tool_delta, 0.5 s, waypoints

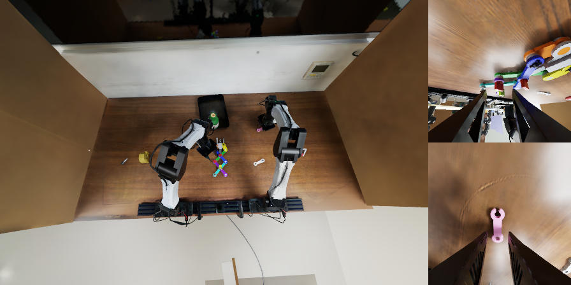R 301 875 447, 1 100 0, 39 -1 -92, 33. L -22 846 246, 31 87 -39, 77 0 64, 42. Camera 910, -1 93 37, 100 1 0

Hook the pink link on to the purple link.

R500500514500500500499 L500500500500500500501
